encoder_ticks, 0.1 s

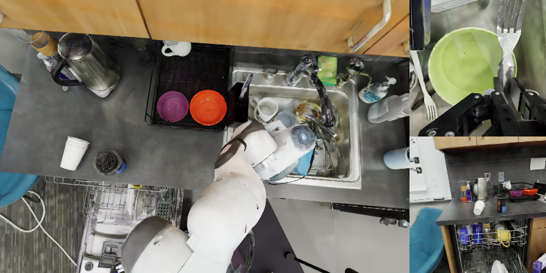R joints -19 16 -43 -130 20 140 -122, 246 -472 165, 0 -1 -100, -71 70 -1, 17. Camera 230 -193 1123, 19 -8 -98, -42 -91 0
1830,2234,1560,567,2277,3645,656,17

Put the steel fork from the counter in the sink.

1826,2252,1575,556,2302,3668,643,0
